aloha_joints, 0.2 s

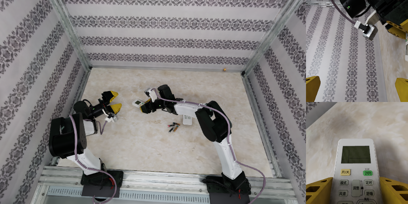R joints 38 134 89 7 -36 6, 398 131 53, 14 85 -50, 81 -39 -44, 53. L joints 18 98 27 73 72 87, 354 257 176, 60 -80 -1, -2 -1 -100, 93. Camera -88 45 872, 53 3 -85, 5 -100 -1
[0.320, 1.708, 0.479, 1.267, 1.262, 1.516, 1.00, 0.668, 2.341, 1.548, 0.127, -0.628, 0.109, 0.57]

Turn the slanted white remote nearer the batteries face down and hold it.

[0.192, 1.702, 0.473, 1.266, 1.264, 1.517, 1.00, 0.618, 2.202, 1.397, 0.340, -0.749, 0.364, 0.41]
